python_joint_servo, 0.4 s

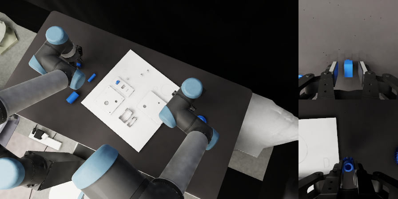R joints -197 -69 112 -134 -90 2, 554 -284 55, 0 0 -100, -34 -94 0, 14. L joints -190 -66 113 -136 -90 -99, 556 286 31, -1 0 -100, 100 -1 -1, 32. Camera 269 -231 1130, 22 9 -97, 39 -92 0
right.servo_j([-3.447, -1.199, 1.962, -2.333, -1.570, 0.039])
right.gripper.move(0.014)
left.servo_j([-3.320, -1.152, 1.967, -2.382, -1.572, -1.736])
left.gripper.move(0.032)

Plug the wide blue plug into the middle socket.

right.servo_j([-3.180, -1.032, 1.655, -2.195, -1.569, 0.466])
right.gripper.move(0.000)
left.gripper.move(0.033)
